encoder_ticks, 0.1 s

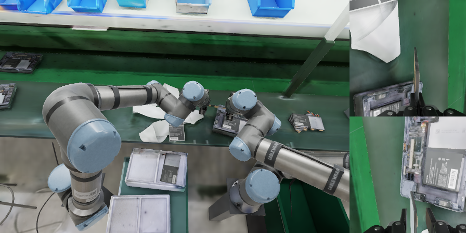R joints -39 -59 -143 -52 64 147, 387 -304 173, 49 -9 -87, -85 15 -50, 29. L joints -135 -111 -104 -22 94 -121, 415 -196 159, 43 -33 -84, 85 -15 50, 5. Camera -193 -28 975, 54 0 -84, 4 -100 3
1609,1376,419,1456,2775,3722,29,509,780,865,1801,3117,676,5

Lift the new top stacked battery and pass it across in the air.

1523,1418,430,1401,2806,3641,38,468,841,797,1793,3186,565,0
